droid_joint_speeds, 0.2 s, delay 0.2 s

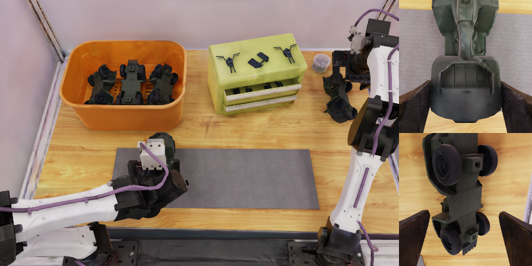R joints -16 137 134 -62 -5 -10, 511 -444 113, 41 -3 -91, -7 -100 0, 84. L joints -66 61 35 -35 -49 -55, 188 148 108, 81 2 -59, 3 -100 2, 78. Camera -183 21 969, 51 2 -86, 1 -100 -1

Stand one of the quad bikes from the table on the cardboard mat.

[0.00, 0.00, 0.00, 0.00, 0.00, 0.00, 0.00, -0.01, -0.01, 0.00, -0.01, -0.01, -0.01, 0.26]
